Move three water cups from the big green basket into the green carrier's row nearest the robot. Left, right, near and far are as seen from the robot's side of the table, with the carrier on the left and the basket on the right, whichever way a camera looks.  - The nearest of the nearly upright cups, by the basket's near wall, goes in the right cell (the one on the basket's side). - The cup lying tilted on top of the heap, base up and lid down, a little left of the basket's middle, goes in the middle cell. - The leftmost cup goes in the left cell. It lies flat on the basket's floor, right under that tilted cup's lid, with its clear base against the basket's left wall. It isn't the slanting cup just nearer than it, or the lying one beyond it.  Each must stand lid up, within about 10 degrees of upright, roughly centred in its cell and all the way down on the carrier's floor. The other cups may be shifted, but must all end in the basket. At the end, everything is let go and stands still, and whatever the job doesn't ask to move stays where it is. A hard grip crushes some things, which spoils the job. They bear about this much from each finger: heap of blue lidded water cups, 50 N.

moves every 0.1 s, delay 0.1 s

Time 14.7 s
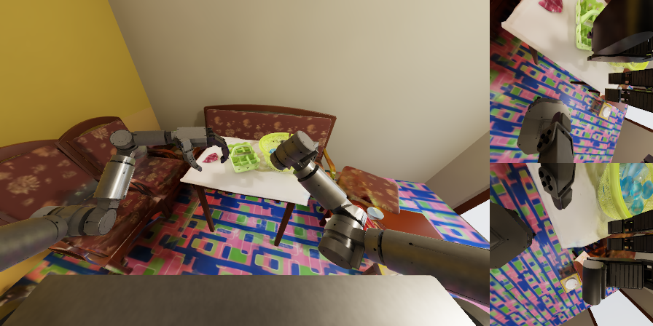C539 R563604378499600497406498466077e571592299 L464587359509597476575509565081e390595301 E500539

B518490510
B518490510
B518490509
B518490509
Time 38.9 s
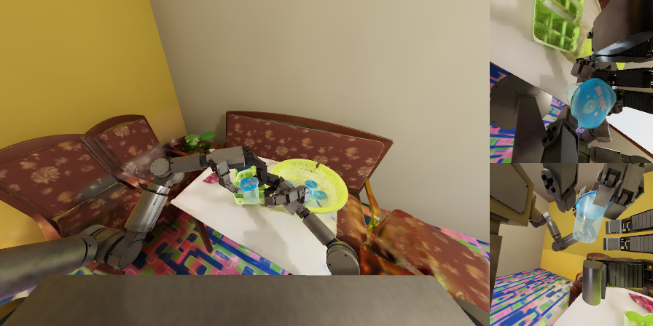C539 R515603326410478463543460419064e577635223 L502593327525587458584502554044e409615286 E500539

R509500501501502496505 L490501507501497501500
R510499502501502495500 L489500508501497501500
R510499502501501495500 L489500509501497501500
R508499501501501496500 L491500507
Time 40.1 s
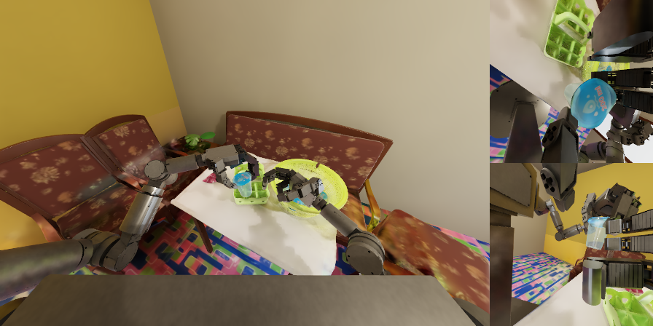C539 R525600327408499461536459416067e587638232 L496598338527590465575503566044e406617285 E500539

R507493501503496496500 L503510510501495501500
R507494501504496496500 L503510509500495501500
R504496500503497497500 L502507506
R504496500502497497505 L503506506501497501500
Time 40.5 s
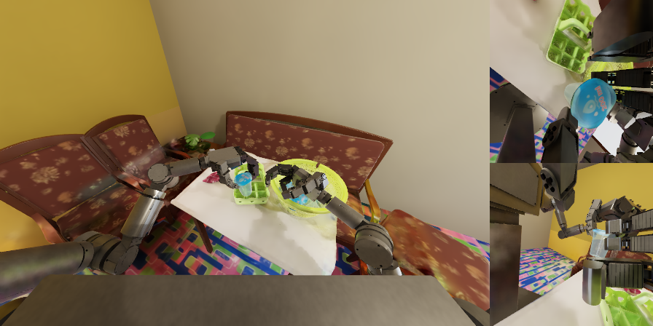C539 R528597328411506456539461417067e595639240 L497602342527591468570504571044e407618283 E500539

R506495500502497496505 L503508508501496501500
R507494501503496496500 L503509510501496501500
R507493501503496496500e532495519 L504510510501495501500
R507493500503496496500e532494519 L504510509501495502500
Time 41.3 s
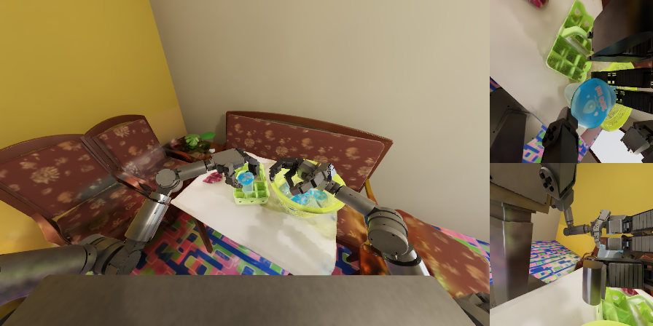C539 R533591328417518448544463418071e614635253 L499609349527592473562504579044e409620281 E500539

R507494500503496496500 L504510509501495501500
R507494500503496495500 L503510509501496501500
R505496501502498497500 L502506506500497501500
R505497502502498498500 L503506506500497501500
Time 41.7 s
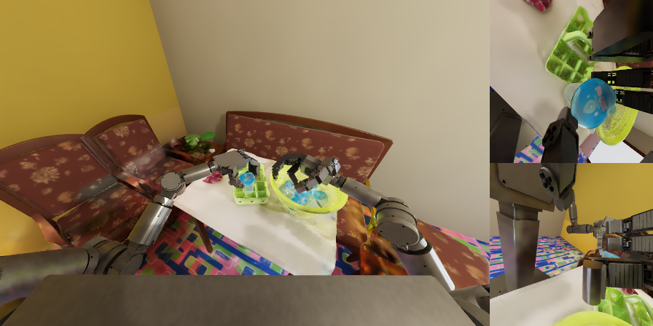C539 R536589328421525444546464419071e624630259 L500613353527593476556505582044e411620279 E500539

R507497502502497497500e524485510 L503509509501496502500
R508495502502497497500e527482512 L503510510501495501500
R508496503502497497500 L503509510501495501500
R508497503502497497500 L503509509501496501500
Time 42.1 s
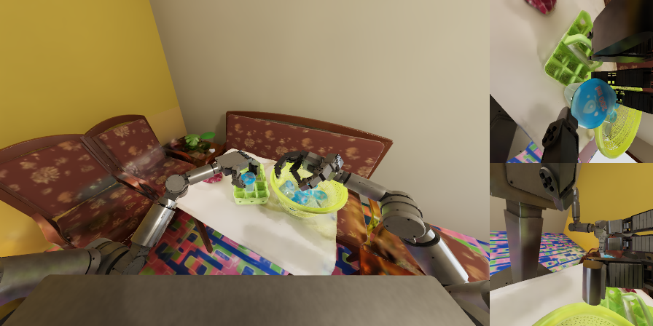C539 R539587329424530442548465420071e632624263 L502616357527594479551505586044e413621278 E500539

R508498504501498498500 L504509509501496501500
R507499504 L504509509500496501500
R507500504500499499500 L503509508501496501500
R507500504 L503508508501496501500
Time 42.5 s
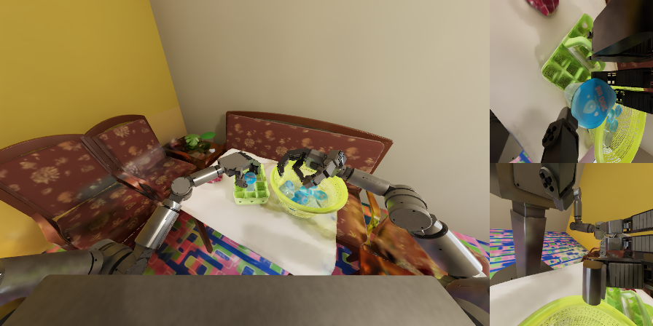C539 R542587331427532440549464421071e639618266 L503620361526595482546504589044e416621277 E500539

R507500504500499499500 L503508507500496501500
R506500504 L502507506501497501500
R504500502500499500500 L502504504
R503501502 L502504504500498500500
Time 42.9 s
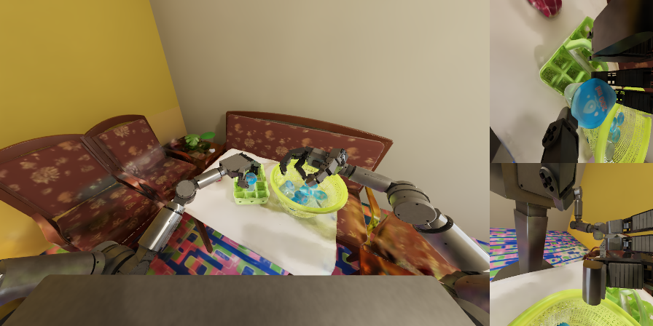C539 R544587332428533439550464421071e643614267 L504624363525596484541504591044e418621276 E500539

R503501503 L502504505500497501500
R504501503 L502504505
R504500502500499499500 L502504504501498501500
R503500502 L501504503
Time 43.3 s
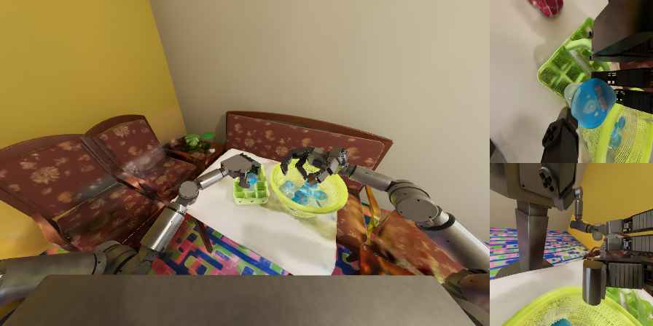C539 R546587333428534439550464421071e646612267 L505626365524596485538504592043e419621275 E500539

R503500502 L501503503500498500500
R502501502 L501503503
R502501501 L502503503
R502501501 L501502503500499500500
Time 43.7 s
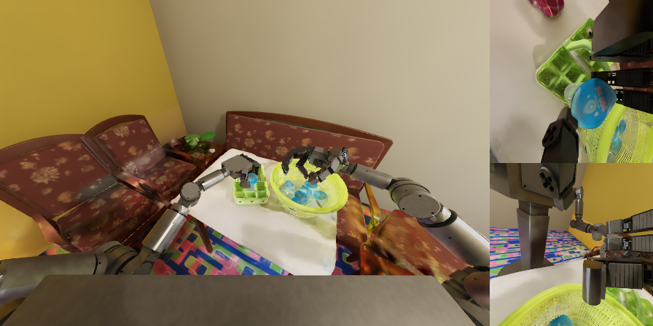C539 R547587334429534438551464422071e647610268 L505627367524596486536504593044e420621275 E500539

R502501501 L501501502
R502500501 L501502502501499501500
L501502502
R501501501 L501501501500499500500
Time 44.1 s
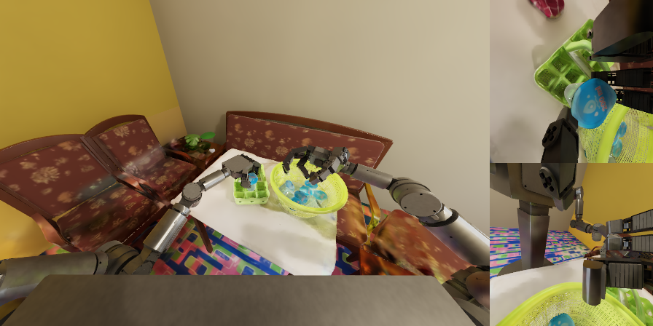C539 R548587334429534438551464422071e648609268 L505628368524596487535504594043e421620275 E500539

R501501501 L501501501
R501500501 L501502502
R501500501 L500502502500499500500
R502501501e505494501 L500501502
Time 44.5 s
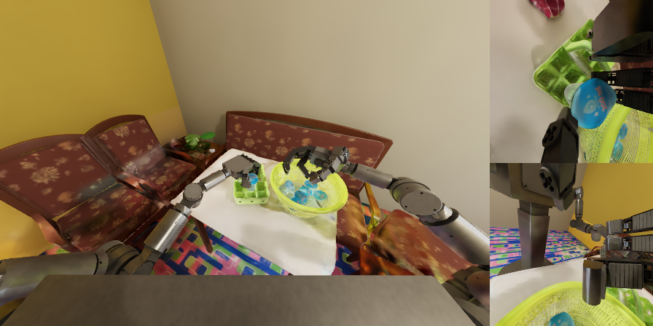C539 R548587335429534438551464422071e649608268 L506629368524596487534504594043e421620275 E500539

R502501501e505494501 L501502501501499500500
L501501501
R501501501499499500500 L501501501500499500500
L501501502
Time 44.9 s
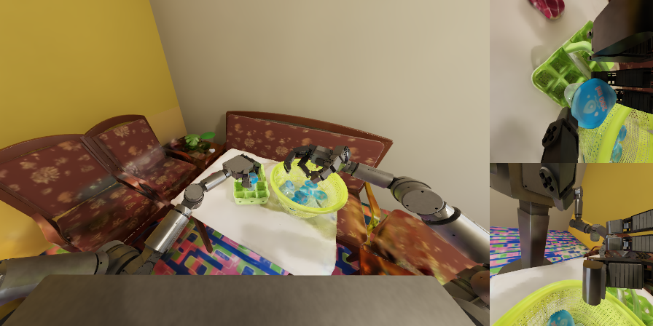C539 R549587336429534438551464422071e650607268 L506629369524596489533503594043e422620275 E500539

R501500500 L501502502
L500501501
hold
hold
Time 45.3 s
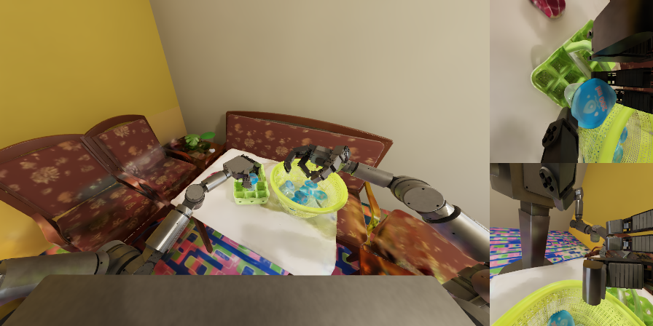C539 R549587336429533438551464422071e650606268 L506630369524596488532503595043e422620275 E500539

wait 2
R501501502e500500500
R502503508502502499500e500500501
R505505517503505498500e500499501
R508507524504507498500e501498502
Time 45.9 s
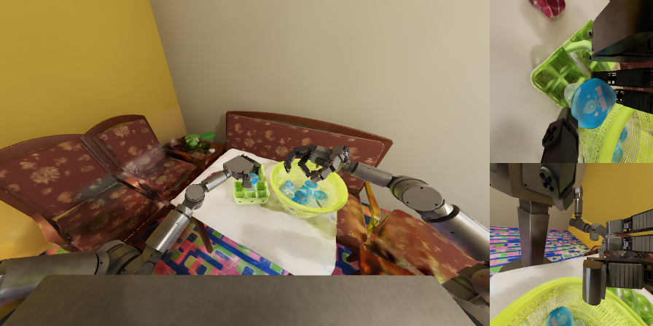C539 R550588338428535440549464421071e650606269 L506630369524596488532503595043e422620275 E500539

R510509529506509497500e501498503
R512511533507510496500e501497503
R513512534509510494500e501496504
R514511534511509493500e501496505
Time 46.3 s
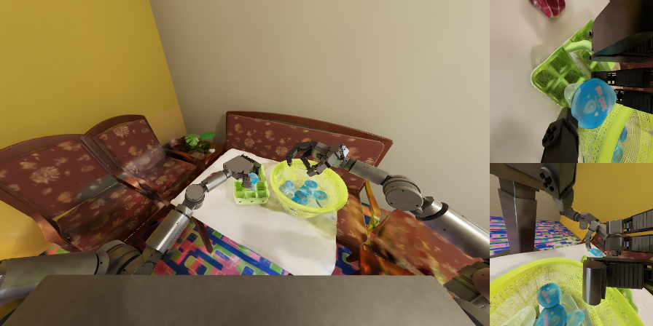C539 R554592351423544453536470412071e651605270 L506630369524596488532503595043e422620275 E500539

R514512532513507492500e501496505
R513512527514506492500e501495505
R510512522514504492500e501495504
R507516516516501489500e502494505
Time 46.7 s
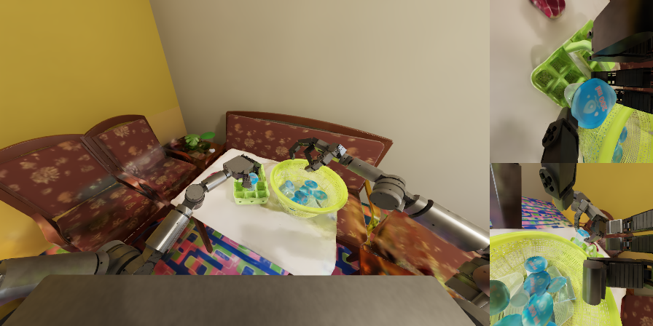C539 R560597364425559471524484404072e651603272 L506630369524596488532503595043e422620275 E500539

R503517510515498488500e501494505
R499521503515495487500e500495505
R497525497514493486500e501495505
R496529491512491485500e501495504
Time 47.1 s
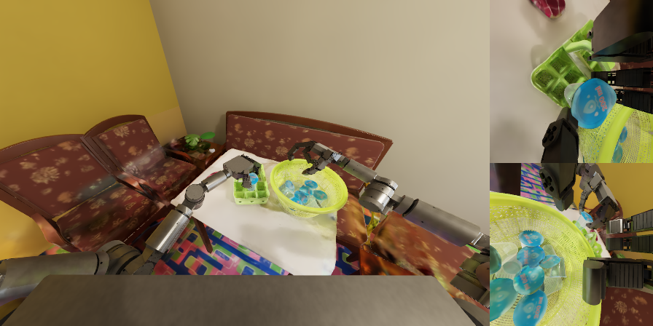C539 R561605367438576483527501404072e651600274 L506630369524596488532503595043e422620275 E500539

R495533485510489485500e501495504
R496537481508487485500e501495504
R498538479506487486500e500496504
R500538478505487486500e500496504
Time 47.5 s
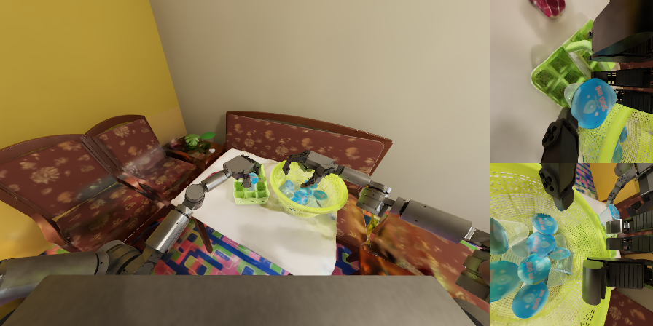C539 R559619360458590485544506410072e652598276 L506630369524596488532503595043e422620275 E500539

R502536478503488488500e500497503
R504532480501489489500e500497503
R504527482500491491500e500497502
R504520487501494493500e500498501
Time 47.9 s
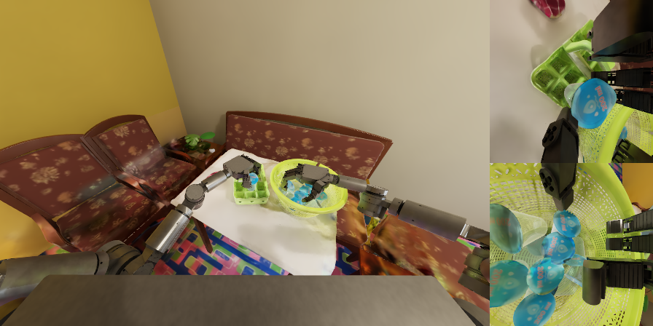C539 R560633351476596483559500419072e652597277 L506630369524596488532503595043e422620275 E500539

R503512492500497496500e500499500
R501504497e500500501
hold
hold
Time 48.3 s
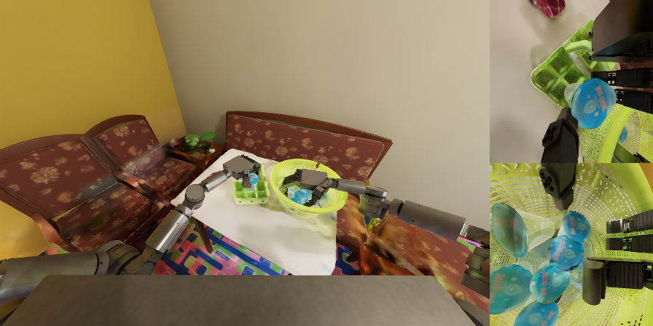C539 R561637349482597482562497422072e652596277 L506630369524596488532503595043e422620275 E500539

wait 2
R500504500500500500505 L501506499498499501500
R501507500500500500505 L502512499497499502500
R501508500 L502514499497500502500
R500507500 L501512499497500502500
